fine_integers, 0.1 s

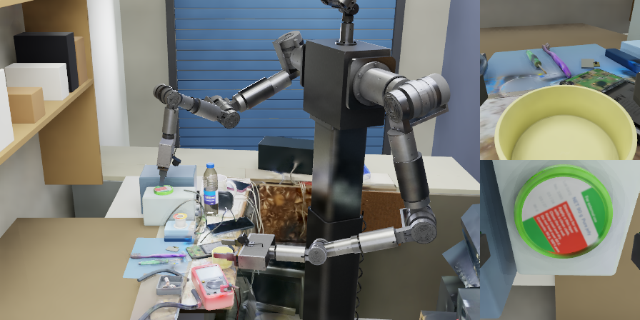R 603 -198 165, 14 -7 -99, 34 94 -1, 80. L 508 184 58, 82 -57 -6, -57 -82 -1, 80. Camera 990 1676 927, -32 -88 -34, -94 34 0
60281,-19767,16521,5205,29419,-590,7951,50757,18385,5848,19412,-6173,18259,7994

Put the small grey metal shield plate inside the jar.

59693,-19958,17629,5210,29419,-505,8000,50960,18144,6963,20722,-6249,17371,6885
